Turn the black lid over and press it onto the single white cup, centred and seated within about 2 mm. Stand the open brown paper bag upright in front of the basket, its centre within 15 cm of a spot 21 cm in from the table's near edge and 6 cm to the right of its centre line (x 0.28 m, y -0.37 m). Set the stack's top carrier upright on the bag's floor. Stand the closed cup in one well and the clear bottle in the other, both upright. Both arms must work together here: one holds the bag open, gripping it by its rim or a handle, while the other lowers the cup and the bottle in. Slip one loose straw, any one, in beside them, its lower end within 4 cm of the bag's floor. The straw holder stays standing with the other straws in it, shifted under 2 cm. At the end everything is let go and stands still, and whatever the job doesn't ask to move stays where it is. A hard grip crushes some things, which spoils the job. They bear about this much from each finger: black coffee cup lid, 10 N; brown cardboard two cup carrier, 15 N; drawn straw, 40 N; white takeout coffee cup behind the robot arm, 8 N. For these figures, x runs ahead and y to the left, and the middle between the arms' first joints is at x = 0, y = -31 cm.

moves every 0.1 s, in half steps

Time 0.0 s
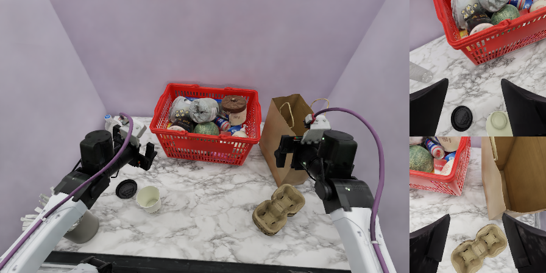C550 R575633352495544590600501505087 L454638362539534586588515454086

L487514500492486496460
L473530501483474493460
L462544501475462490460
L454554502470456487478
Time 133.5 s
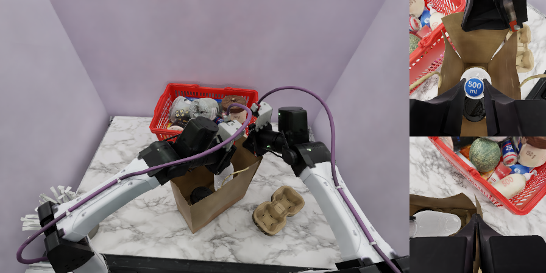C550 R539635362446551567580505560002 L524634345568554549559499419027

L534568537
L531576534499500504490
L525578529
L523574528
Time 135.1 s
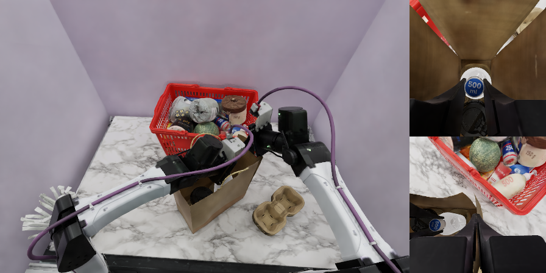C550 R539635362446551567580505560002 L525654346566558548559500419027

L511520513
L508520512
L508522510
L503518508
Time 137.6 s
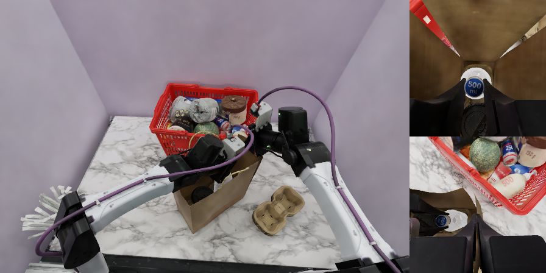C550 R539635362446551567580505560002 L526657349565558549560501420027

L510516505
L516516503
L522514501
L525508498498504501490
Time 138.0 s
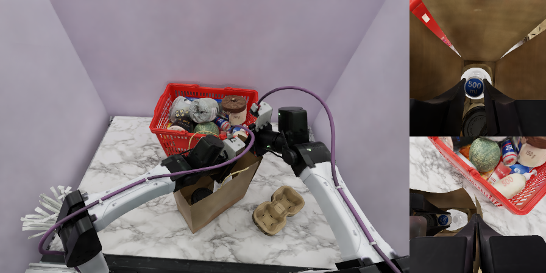C550 R539635362446551567580505560002 L526658350564559549560501420027

L524508491498506501490
L523508488498506501490
L518510485496506501490
L515510482496506501490
L510512481497506503490
L506514481497504503490
L501514485497504503490
L498514488495502504490
L495516493495502504490
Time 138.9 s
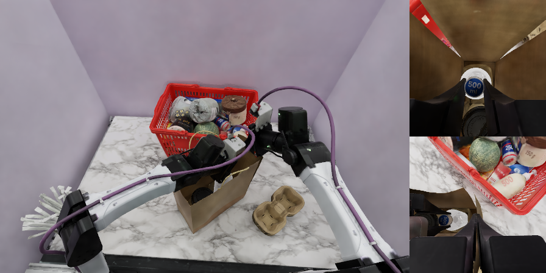C550 R539635362446551568580505560002 L526658350564559549560501420027

L495516498495500504490
L502518495495502504490
L511520490495504504490
L513520489495504504490
L514520491495504504490
L512522492495504504490
L511522494495502504490
L511522494495504504490
L511522494495504504490
L511522494495502504490
L509520495495502504490
L507520495495502504490
L504520494495502504490
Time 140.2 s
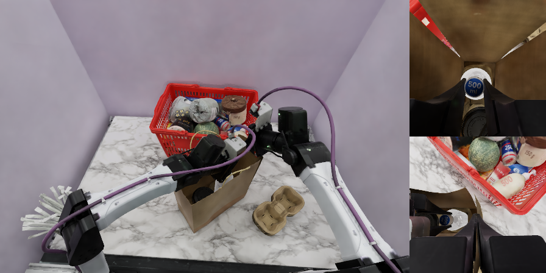C550 R540635362447551568580504560002 L527658351565559549560501420027

L502520493496502506490
L502520493496502506490
R498500501 L502518493496502506490
R498502501 L501518491496502506490
R498504501 L499518492496502506490
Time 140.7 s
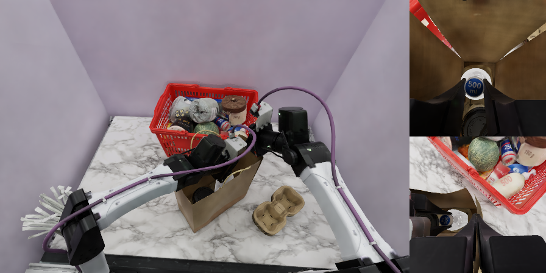C550 R540636362447551568580504560002 L528658351565559549560501420027

R498506501 L499518492496502506490
R498504501 L497518492496502506490
L497516492496500506490
R497504499 L497516492496500506490
R497502499 L497516492496500506490
R497504499 L497516492495502504490
L497516492495502504490
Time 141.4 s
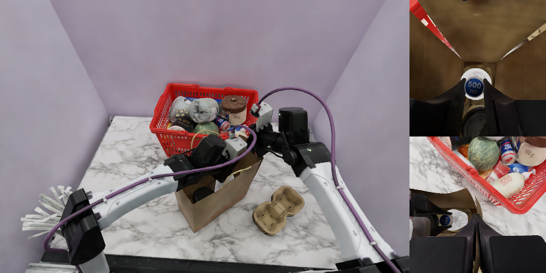C550 R540636362447551568580504559002 L528659351565559549560501420027

L497518492495502504490
L497516492496500506490
L497516492496500506490
L497516492496500506490
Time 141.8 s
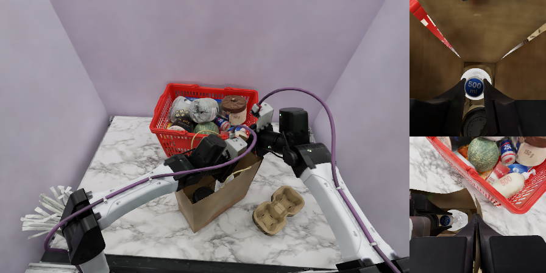C550 R540636362447550568580505559002 L528659351565559549560501420027

L495516493495502504490
L497516491495502504490
L497516491495502504490
L495508493496500506524
L495502493496500506524
L495502493496500506522
L498482494
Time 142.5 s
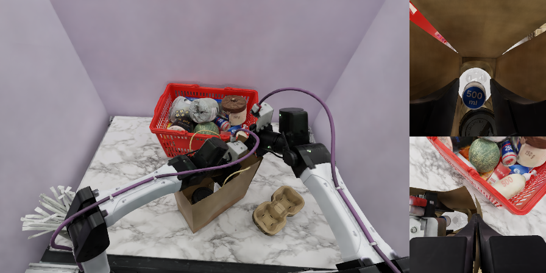C550 R540636363446550568580505560002 L527664350561564546560501420050

L503458497504502492500
L503458497504502492500
L503458497504500492500
L503458497506500492500
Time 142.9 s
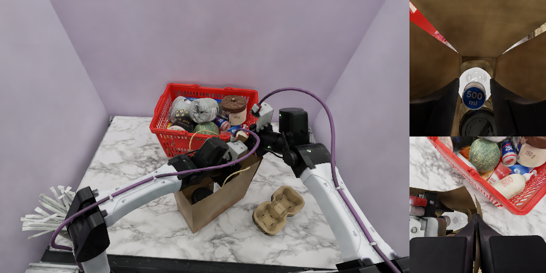C550 R540636362446550568580506560002 L527664350561565546560501420050

L504460499506500492500
L504462501506500492500
L503464501506500492500
L503468501504500492500
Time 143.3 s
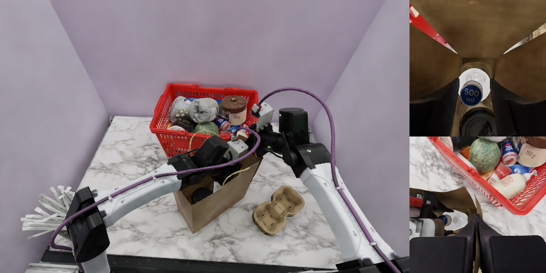C550 R540636362446550568580506560002 L527662350562564546560501420050

L499476498504500494500
L500482500
L500490500
hold
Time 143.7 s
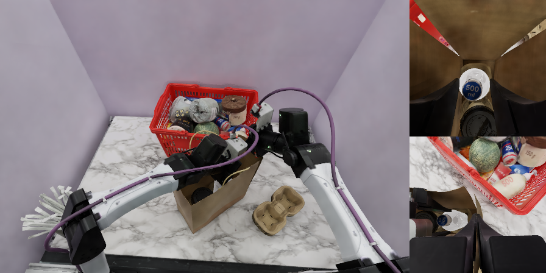C550 R540636362446550568580506560002 L527659350563562547560501420050

L503504501
L503506501
L503506501
L503506501
L501506502
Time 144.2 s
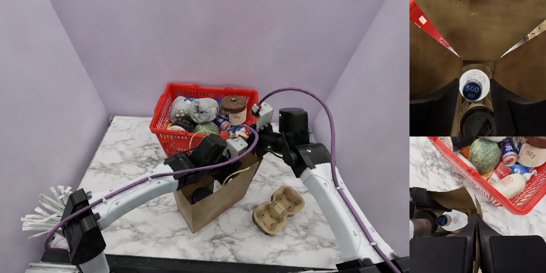C550 R540636362446550568580506560002 L527658350563561548560501420050

L500508500
L500508500
L500508500
L500508500
L499508498
L499508498
L483488487494504506500
L466468476488508513500
L463432473491506510500
L465396479497504503500
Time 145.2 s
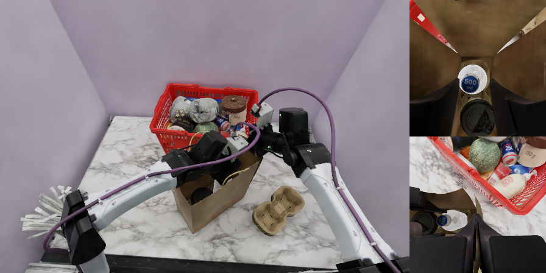C550 R539635362445549568580506560002 L526655347562565544558499418050

L454396467502502499500
R505508502 L444392461507500495500
R508508506 L429398449507500495500
R503500508 L419410440
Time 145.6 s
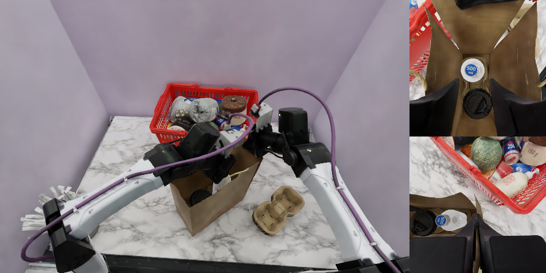C550 R539636362445551567580507560002 L520640342565562544557498418050

R503500508 L433448448
R502500506 L433474448495500510500
R502500506 L430490446491500516500
R502500506 L423484445488498519500
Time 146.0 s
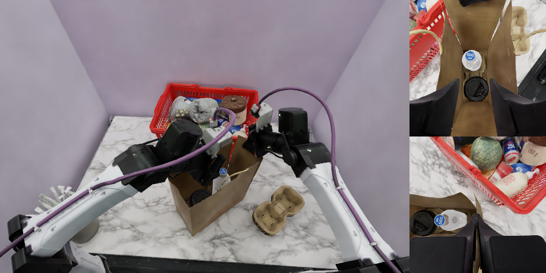C550 R539636362445551567580507560002 L511631335566561544556499417050

R502500506 L420462442489498517500
R502500506 L417430445493496509500
R502500506 L416414449493492505500
R502500506 L404434456491486505500
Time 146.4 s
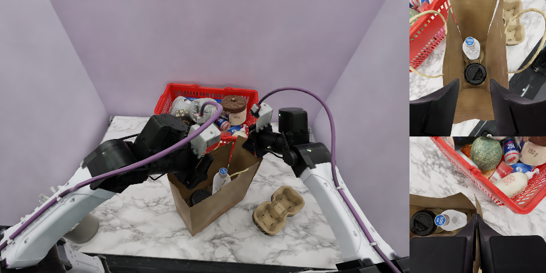C550 R539636362445551567580507560002 L503620328565562543557498418050

R501500504 L394460464487480507500
R499500504 L391488473482478510500
R501500504 L387502481481474511500
L388508485482472509500
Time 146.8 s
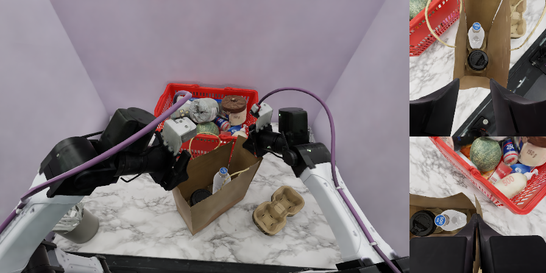C550 R539636362446550567580506560002 L489615324561565546564495423050

L391514481482474509500
L391522479482474509500
L393534479479474512500
L400546481475476513500
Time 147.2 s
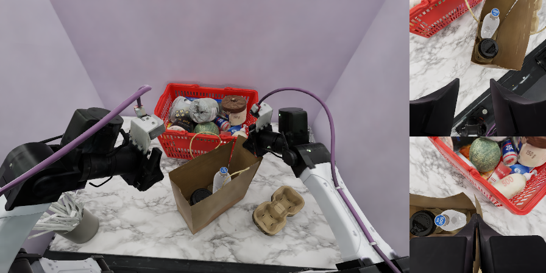C550 R539636362446550568580505560002 L473614323553566553574494433050

L403548479473476514500
L405550479474476511500
L408548475476476511500
L406548474476476511500
